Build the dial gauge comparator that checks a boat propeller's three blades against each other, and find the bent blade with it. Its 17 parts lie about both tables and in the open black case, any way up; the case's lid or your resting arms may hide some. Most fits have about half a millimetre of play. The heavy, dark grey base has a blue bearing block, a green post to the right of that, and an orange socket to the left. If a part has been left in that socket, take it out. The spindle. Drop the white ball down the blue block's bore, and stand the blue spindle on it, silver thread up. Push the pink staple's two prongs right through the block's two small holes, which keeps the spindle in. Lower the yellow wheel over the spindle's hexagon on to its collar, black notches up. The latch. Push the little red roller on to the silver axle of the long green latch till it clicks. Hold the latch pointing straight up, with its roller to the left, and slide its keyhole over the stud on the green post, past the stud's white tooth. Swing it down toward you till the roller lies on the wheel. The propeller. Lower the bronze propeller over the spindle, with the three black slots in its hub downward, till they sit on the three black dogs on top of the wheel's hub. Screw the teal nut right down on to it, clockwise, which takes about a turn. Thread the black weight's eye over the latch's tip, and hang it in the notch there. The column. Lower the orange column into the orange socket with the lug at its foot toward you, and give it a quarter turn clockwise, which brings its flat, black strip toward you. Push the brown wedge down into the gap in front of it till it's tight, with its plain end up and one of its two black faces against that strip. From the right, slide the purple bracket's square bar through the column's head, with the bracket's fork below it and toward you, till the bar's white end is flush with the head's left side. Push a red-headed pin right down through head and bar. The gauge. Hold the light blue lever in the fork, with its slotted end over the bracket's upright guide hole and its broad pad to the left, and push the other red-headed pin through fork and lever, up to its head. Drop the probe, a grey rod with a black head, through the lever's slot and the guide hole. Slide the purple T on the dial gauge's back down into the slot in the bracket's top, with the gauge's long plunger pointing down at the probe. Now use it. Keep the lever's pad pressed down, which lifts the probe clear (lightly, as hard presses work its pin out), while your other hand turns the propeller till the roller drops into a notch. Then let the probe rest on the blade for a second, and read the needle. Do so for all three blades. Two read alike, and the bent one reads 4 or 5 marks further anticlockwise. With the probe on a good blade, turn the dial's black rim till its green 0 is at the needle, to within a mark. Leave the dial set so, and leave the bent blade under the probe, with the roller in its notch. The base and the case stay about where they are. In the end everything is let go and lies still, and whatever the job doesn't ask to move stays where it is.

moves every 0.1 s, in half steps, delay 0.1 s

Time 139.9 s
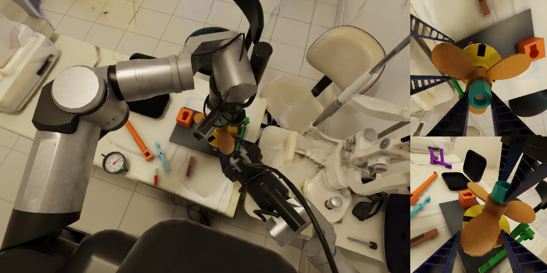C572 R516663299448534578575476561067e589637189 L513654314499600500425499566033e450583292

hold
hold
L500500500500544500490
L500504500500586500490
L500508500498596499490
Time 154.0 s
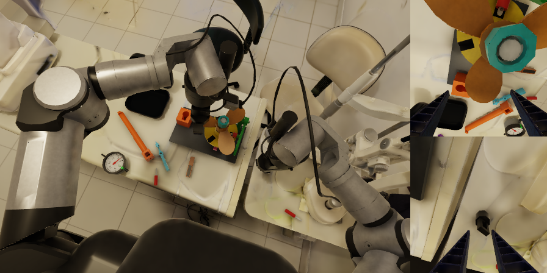C572 R556687280500600500599500510038e590614231 L494663320499600499495499400103e439586294

R500500500500500500500
R500500500500500500500
R502494514506508498500
R499502490
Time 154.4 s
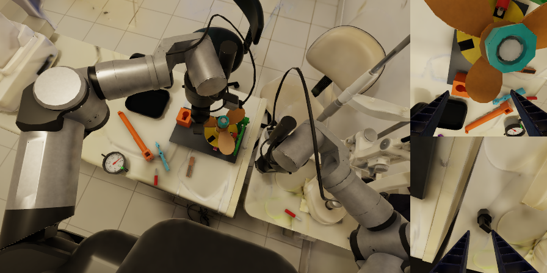C572 R555686279500600503600500508038e591614229 L494663320499600499495499400103e439586294

hold
hold
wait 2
Re491528492
Re480554487
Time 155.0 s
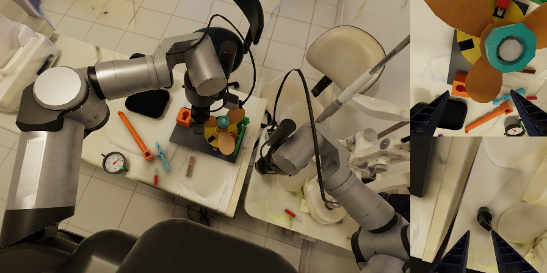C572 R555686278501600503600499508038e591615228 L494663320499600499495499400103e439586294

Re478554488
hold
hold
R506500498
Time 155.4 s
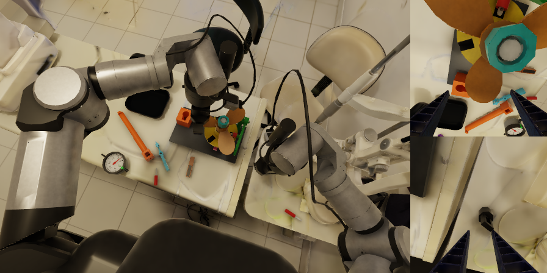C572 R555686278500600503600500508038e589621227 L494663320499600499495499400103e439586294

R504500499
hold
hold
hold
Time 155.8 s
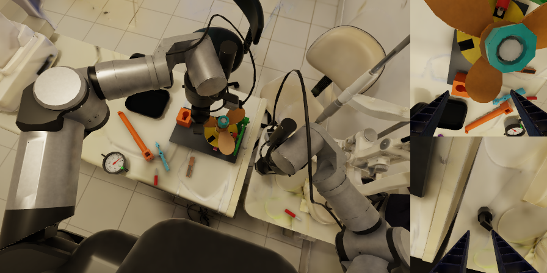C572 R555686278500600503600499508038e588622227 L494663320499600499495499400103e439586294

hold
hold
hold
R504512486515500502512
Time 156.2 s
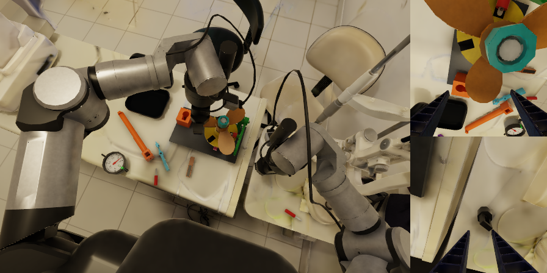C572 R555686278500600503600499508038e589622225 L494663320499600499495499400103e439586294

R508522471530502504512
R506518469535498506507e554492399
R496504487538494508500e545482406
R498496494535494506500
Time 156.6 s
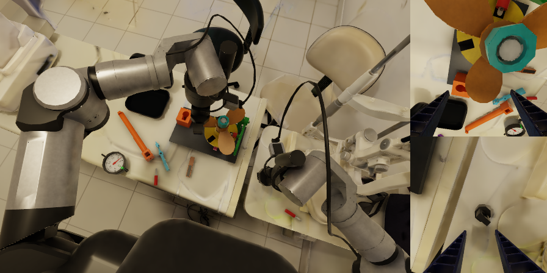C572 R556689275497597525600501508049e596623211 L494663320499600499495499400103e439586294

R498494492529496506500
R501494504524500503500
R501498512519500501500
R501502516515500500500
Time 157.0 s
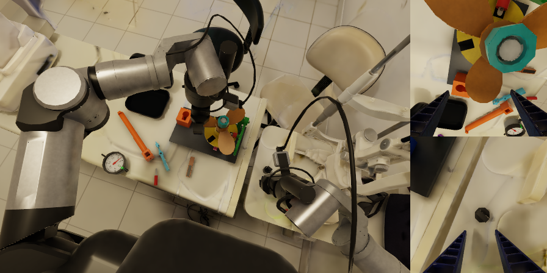C572 R557688276494590544599502510049e600621198 L494663320499600499495499400103e439586294

R501502518512500499500
R499502511506500498500
hold
hold
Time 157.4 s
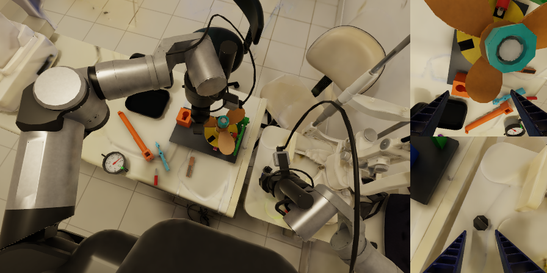C572 R557689279495587550599500510049e599622196 L494663320499600499495499400103e439586294

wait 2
R500510508
R501522516498502501500
R500524515
R500520513
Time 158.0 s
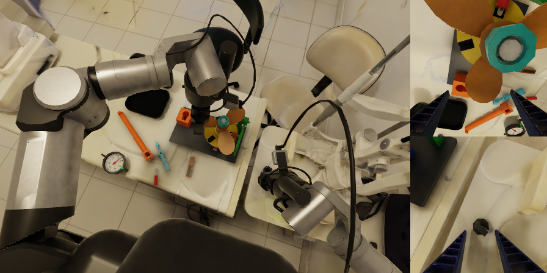C572 R557691280495587549600500509049e598624197 L494663320499600499495499400103e439586294

R499518511
R499516511
R500510506500500500460
R501502502500500500460
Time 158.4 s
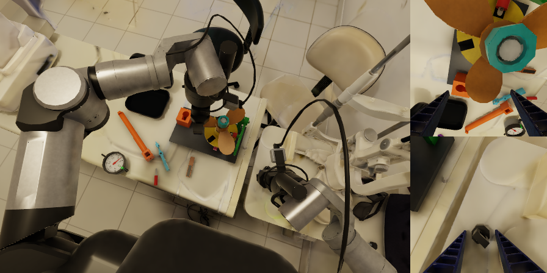C572 R557695282495587549600500509043e597626198 L494663320499600499495499400103e439586294

R500500500500498500464
R500500500500498500474
R500500500500500500474
R500500500500500500474
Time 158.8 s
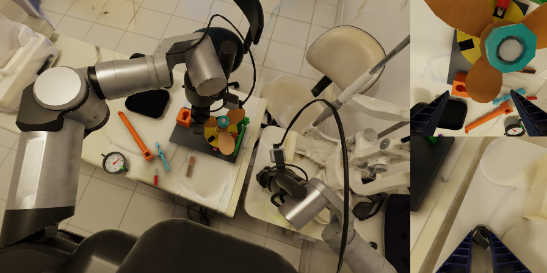C572 R557695282495587549600500510026e597626199 L494663320499600499495499400103e439586294

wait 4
R498468501 L500480500
R496438501 L500462500
R479438508504494499490 L501456504
R464458504504490499490 L501464504
R426474503504480501490 L501470502
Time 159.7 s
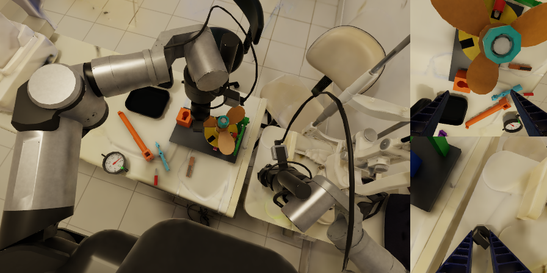C572 R555686283495587549599499512026e598623202 L494658320499600499494499400103e439584294

R397480505506472500490 L501472502
R389482505506470500490 L499482502
R395482504506472498490 L499492502
R414486506506476498490 L499496502
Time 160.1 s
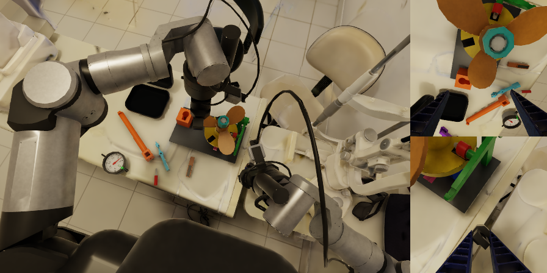C572 R536682283486585550596498530026e593627210 L494654320499600499494499400103e439581294

R427488507504478499490 Le499484498
R455494509502486499490 Le499482498
R472498512502492499490 L499498504
R492504517
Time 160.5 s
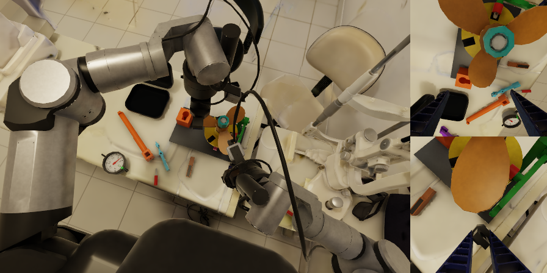C572 R523680285480584550591497542026e588630217 L494653320499600499495499400103e439580293

R499504519
R504506522
R505506524
R504504515
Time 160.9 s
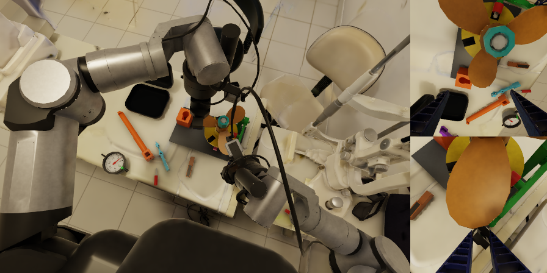C572 R523681288480584550590496543026e587630219 L494654320499600499495499400103e439580293

R502500506
hold
hold
R497500503503500503490
R495502504506500505490
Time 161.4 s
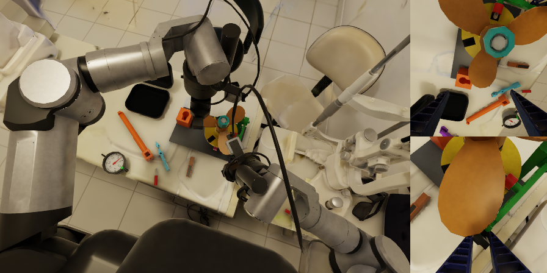C572 R523682290480584550590496543026e587630219 L494653320499600499495499400103e439580293

R498504501
R499502502
R499500504
R502500506
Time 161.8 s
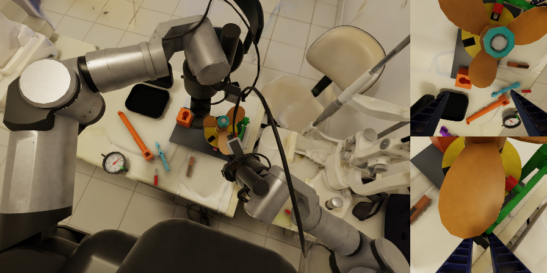C572 R523682290479583552591497542026e587630218 L494653320499600499495499400103e439580293

R500500508
R500498508
R500498506
R500498508
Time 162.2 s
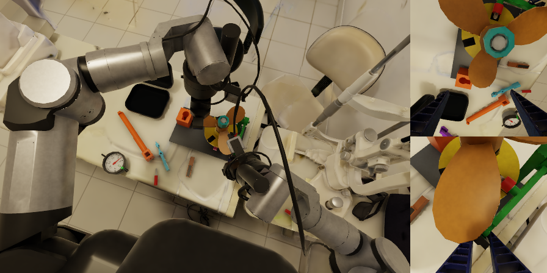C572 R524682291479583552591497542026e587630218 L494653320499600499495499400103e439580293

R500498508
R500498508
R500498508
R500498508
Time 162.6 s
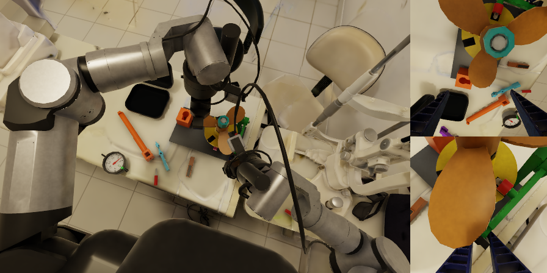C572 R524682292479583552591497542026e587630219 L494653320499600499495499400103e439580293

R500498508
R500498506
R498498509
R498498509
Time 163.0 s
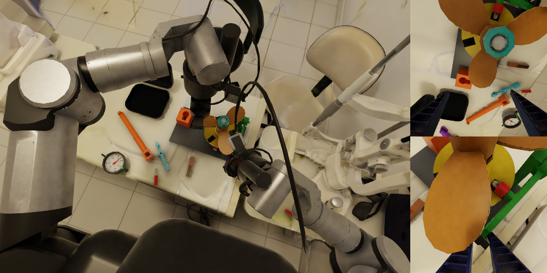C572 R525682294479583552591497542026e587630219 L494653320499600499495499400103e439580293

R500496508
R500496508
R500498508
R499498504
